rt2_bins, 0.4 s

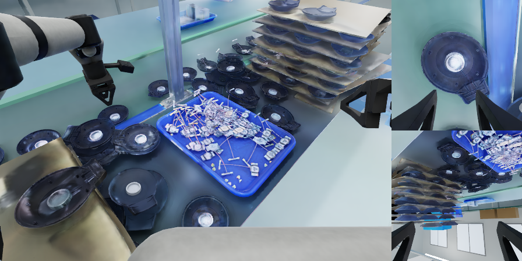R 324 -243 262, 77 4 -63, -3 100 4, 89. L 587 350 81, 1 0 -100, -84 -54 -1, 42. Base. Camera 64 60 466, 70 -1 -72, 0 -100 0

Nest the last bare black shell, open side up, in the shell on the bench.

0 128 128 128 128 128 128 3 130 126 128 128 127 128 133 128 128 128
